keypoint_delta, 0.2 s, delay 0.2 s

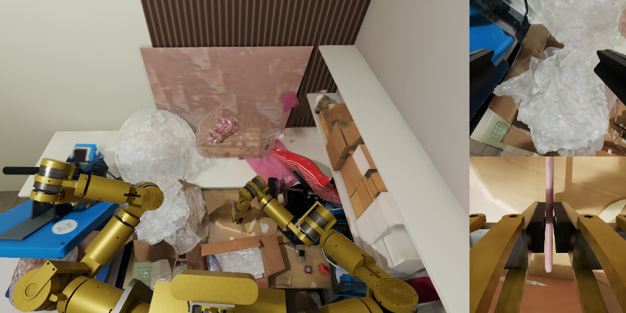R 30 1233 570, -5 99 16, 96 0 29, 7. L -482 878 532, 0 84 54, 82 -31 48, 91. Camera 1292, 1 77 63, 100 -1 0

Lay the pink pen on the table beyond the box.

R500535500506501501493501494 L500500500500500500500500500
